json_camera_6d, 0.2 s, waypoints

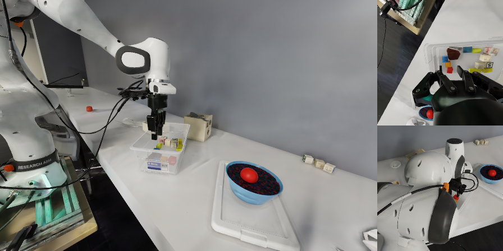R -129 40 587, -7 96 25, 16 -24 96, 52. Camera 370, 5 -95 -32
{"arm": {"position": [-0.129, 0.040, 0.587], "rotation": [-0.985, -0.109, 0.136, 0.159, -0.240, 0.958], "gripper": 0.052}}

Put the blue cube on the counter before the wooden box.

{"arm": {"position": [-0.132, 0.065, 0.593], "rotation": [-0.993, -0.075, 0.093, 0.107, -0.221, 0.969], "gripper": 0.052}}
